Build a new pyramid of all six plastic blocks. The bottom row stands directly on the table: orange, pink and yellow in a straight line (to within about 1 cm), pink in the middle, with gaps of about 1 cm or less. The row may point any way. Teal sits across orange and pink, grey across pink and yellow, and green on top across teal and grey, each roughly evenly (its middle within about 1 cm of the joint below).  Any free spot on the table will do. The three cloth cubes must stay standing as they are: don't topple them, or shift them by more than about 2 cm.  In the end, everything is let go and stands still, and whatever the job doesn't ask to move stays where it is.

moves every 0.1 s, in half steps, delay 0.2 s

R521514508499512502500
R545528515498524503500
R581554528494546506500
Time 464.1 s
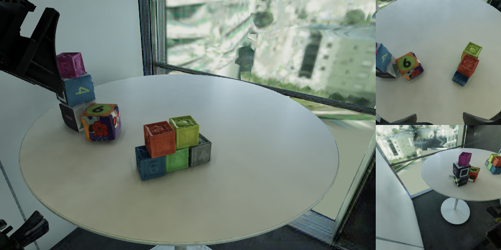C529 R444542349541566563584500445073

R613576538492564509500
R630584541492576509500
R633582538494580506500
R620564530499568502500
R604552525501556498500
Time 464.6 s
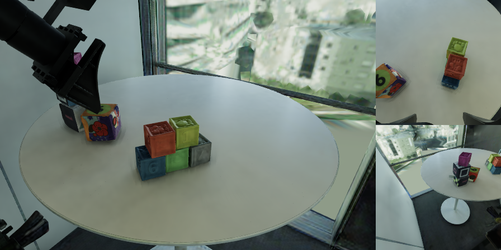C529 R462556356554573542562500421073

R578538514502538497500
R560532513502524497500
R541528509501512498500
R534526509500508500500
R525522506
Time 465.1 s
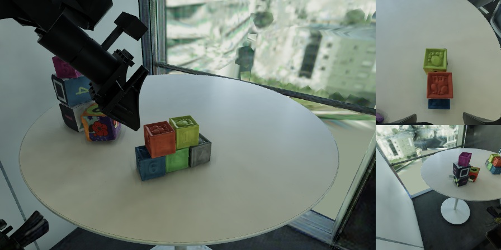C529 R476564360562572530543500410073

R516518505
R509516501
R507514500
R507514500
R507516500
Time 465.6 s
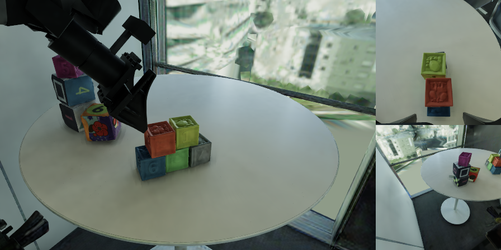C529 R478565361563572530542500409073

R505514499
R504510498
R502504497
hold
hold
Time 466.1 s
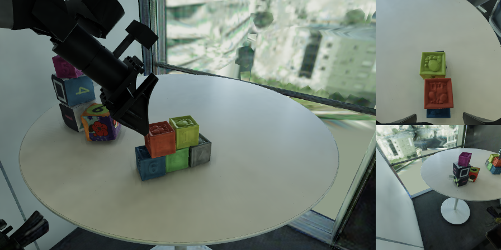C529 R479567361563573528541500409073

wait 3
R514518508
R528534515
R540546519
R540550522
R532536521
R526520523505494496500
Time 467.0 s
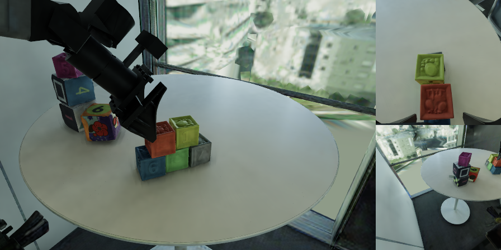C529 R483572362563573526539499408073

R520506521505492496500
R516502519505492496500
R510504515501492498500
R502504513500492500500
R498502511500492500500
